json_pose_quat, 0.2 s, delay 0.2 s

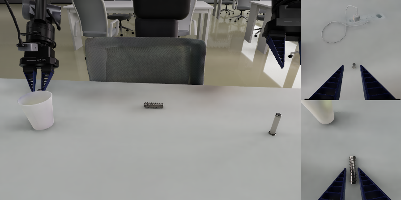R 280 -405 19, 66 8 -75, 12 -99 0, 28. L 420 301 172, 77 -16 -62, -21 -98 0, 39. Camera 884 7 334, -87 -5 -49, -5 100 0
{"right": {"position": [0.280, -0.405, 0.019], "rotation": [0.020, -0.933, -0.058, -0.355], "gripper": 0.028}, "left": {"position": [0.420, 0.301, 0.172], "rotation": [0.044, 0.895, -0.096, 0.434], "gripper": 0.039}}

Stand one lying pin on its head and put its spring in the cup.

{"right": {"position": [0.270, -0.408, 0.012], "rotation": [0.028, -0.864, -0.047, -0.501], "gripper": 0.029}, "left": {"position": [0.420, 0.300, 0.172], "rotation": [0.045, 0.894, -0.097, 0.435], "gripper": 0.040}}
